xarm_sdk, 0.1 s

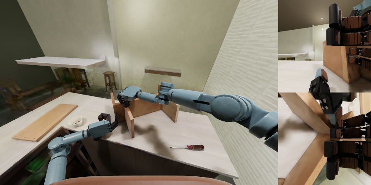R 539 101 175, 0 2 -100, -85 -53 -1, 0, tips -73 -89 89, -67 -95 101, -41 -92 86, -14 -82 62, 5 -92 53. L 506 229 79, 95 32 0, 30 -88 37, 84, tips -77 66 113, -92 161 114, -70 176 111, -12 82 60, 8 92 53. Base. Camera 50 1 561, 86 0 -50, 0 -100 0
right.set_servo_cartesian([539.0, 101.3, 175.1, -179.3, 0.7, -58.0])
right.set_gripper_position(0)
right.move_thumb(-72.6, -89.3, 88.9)
right.move_index(-67.5, -95.4, 100.7)
right.move_middle(-40.8, -91.9, 86.4)
right.move_ring(-14.1, -81.7, 62.1)
right.move_little(5.5, -92.0, 53.4)
left.set_servo_cartesian([505.8, 228.7, 78.8, 89.5, -68.4, 109.1])
left.set_gripper_position(487)
left.move_thumb(-76.8, 66.4, 113.3)
left.move_index(-92.1, 160.9, 114.4)
left.move_middle(-69.5, 175.8, 111.2)
left.move_ring(-12.1, 82.0, 59.7)
left.move_little(8.3, 91.6, 53.1)
base.move(0.0, 0.0, 0.0)

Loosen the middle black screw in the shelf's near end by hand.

right.set_servo_cartesian([538.8, 101.6, 175.2, -179.3, 0.7, -58.0])
right.move_thumb(-72.2, -88.8, 89.5)
right.move_index(-67.8, -96.2, 101.3)
right.move_middle(-40.8, -91.6, 86.2)
right.move_ring(-14.1, -81.4, 61.6)
right.move_little(5.5, -91.8, 52.7)
left.set_servo_cartesian([506.0, 228.1, 77.8, 90.1, -67.2, 108.5])
left.set_gripper_position(482)
left.move_thumb(-76.5, 66.7, 113.1)
left.move_index(-92.2, 161.1, 114.4)
left.move_middle(-69.6, 175.9, 111.2)
left.move_ring(-12.1, 82.1, 60.0)
left.move_little(8.3, 91.5, 52.8)
